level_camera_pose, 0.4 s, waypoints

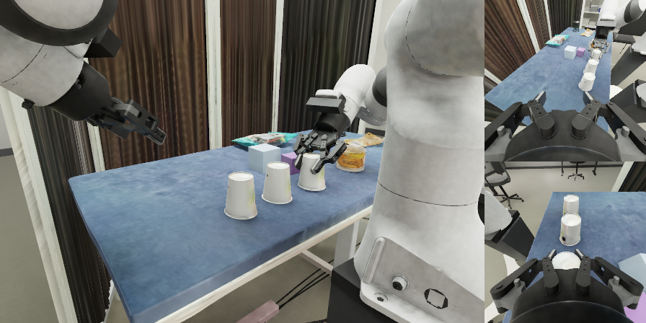R 164 236 672, -53 67 -52, -68 2 73, 42. L -174 111 476, 38 64 67, 87 0 -49, 80. Camera 302, 0 32 95, 100 0 0
R541559418447567448432502573042 L456528369538564567587500451080

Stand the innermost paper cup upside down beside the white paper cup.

R538558417444565448432500573042 L457528369537564568587500451080
